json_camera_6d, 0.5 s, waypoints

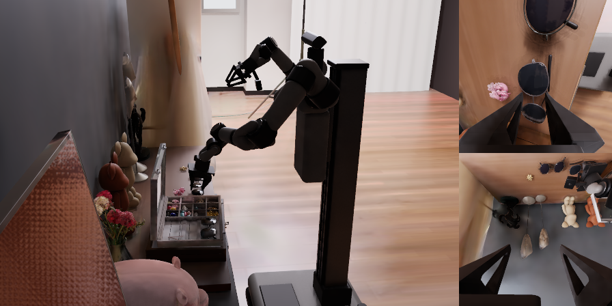R -2 -295 2088, -78 61 14, 8 32 -94, 89. L -129 139 1978, -22 90 38, 97 15 21, 39. Camera 838, 0 -94 -34
{"right": {"position": [-0.002, -0.295, 2.088], "rotation": [0.620, 0.726, 0.298, 0.079, 0.320, -0.944], "gripper": 0.089}, "left": {"position": [-0.129, 0.139, 1.978], "rotation": [-0.137, -0.416, 0.899, 0.966, 0.146, 0.215], "gripper": 0.039}}

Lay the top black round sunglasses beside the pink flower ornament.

{"right": {"position": [-0.002, -0.295, 2.088], "rotation": [0.620, 0.726, 0.298, 0.079, 0.320, -0.944], "gripper": 0.089}, "left": {"position": [-0.126, 0.146, 1.981], "rotation": [-0.128, -0.416, 0.900, 0.966, 0.152, 0.207], "gripper": 0.035}}
